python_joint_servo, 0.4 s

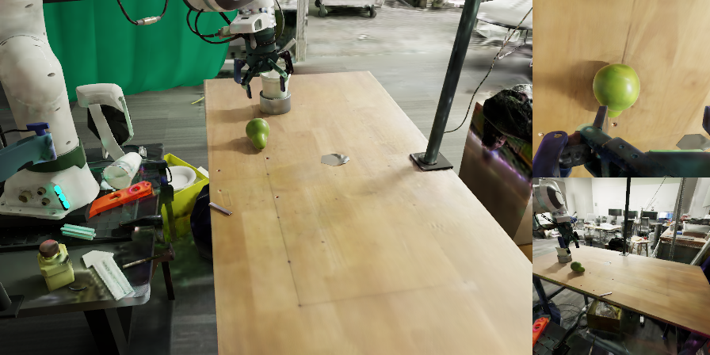R joints 28 3 -6 -132 -16 136 110, 499 166 120, 11 -16 -98, 97 23 7, 85. Camera 403 -874 612, 7 81 -59, 100 -9 0
arm.servo_j([0.494, 0.049, -0.107, -2.304, -0.284, 2.367, 1.927])
arm.gripper.move(0.085)

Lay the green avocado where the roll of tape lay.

arm.servo_j([0.460, -0.006, -0.133, -2.373, -0.098, 2.380, 1.792])
